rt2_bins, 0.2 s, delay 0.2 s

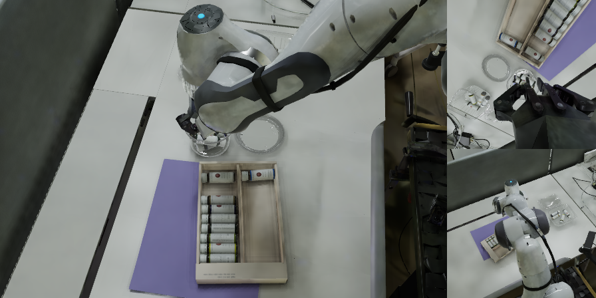R 634 -197 118, -1 -9 -100, 78 62 -6, 22. Camera 498 471 996, 9 -58 -81, -99 -16 0

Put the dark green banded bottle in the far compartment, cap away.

0 131 120 125 125 128 200 186
